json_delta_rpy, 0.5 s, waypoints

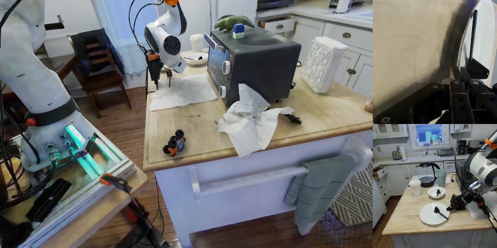R 578 164 23, 41 73 -55, 27 47 84, 4. Camera -32 -646 390, 52 60 -61, 69 -71 -11

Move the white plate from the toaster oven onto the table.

{"arm": {"position": {"x": 0.5, "y": 0.7, "z": 1.5}, "rotation": {"roll": 0.2, "pitch": 0.2, "yaw": -0.2}, "grip": 0.18}}
